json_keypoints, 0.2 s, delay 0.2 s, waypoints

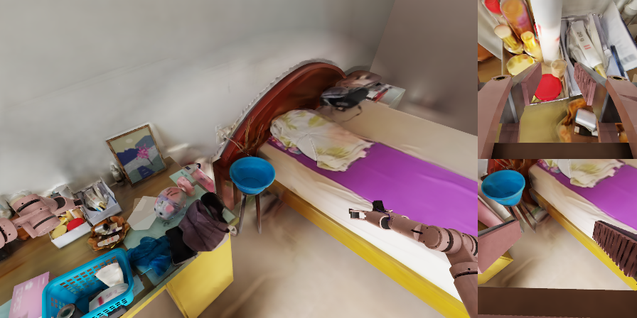R 577 -459 142, 73 0 -68, 0 -100 0, 81. L 608 671 136, 52 33 -79, 54 -84 1, 42. Base. Camera 58 -1 869, 75 1 -66, -1 -100 -1
{"right": {"points": [489.2, -459.4, 224.2, 577.0, -408.6, 142.5, 576.8, -510.0, 142.1]}, "left": {"points": [545.4, 631.8, 230.3, 624.9, 645.4, 136.3, 591.5, 697.2, 135.8]}, "base": [0.0, 0.0, 0.000]}

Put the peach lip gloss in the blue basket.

{"right": {"points": [489.3, -459.4, 224.4, 577.1, -408.7, 142.6, 576.9, -510.1, 142.4]}, "left": {"points": [560.3, 640.2, 203.0, 639.7, 653.4, 108.9, 606.6, 704.9, 108.1]}, "base": [0.0, 0.0, 0.001]}
